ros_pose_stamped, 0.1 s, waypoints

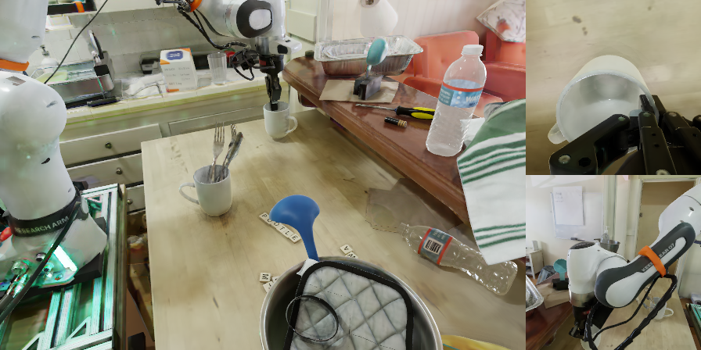R 590 312 96, 2 -2 -100, 15 99 -1, 6. Camera 254 -590 496, 25 78 -57, 94 -33 -5
pose: {position: {x: 0.5900, y: 0.3123, z: 0.0965}, orientation: {x: 0.077, y: 0.997, z: -0.008, w: 0.011}}
gripper: {position: 0.0058}

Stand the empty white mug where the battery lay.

pose: {position: {x: 0.5947, y: 0.3158, z: 0.0884}, orientation: {x: 0.084, y: 0.996, z: 0.002, w: -0.001}}
gripper: {position: 0.0004}
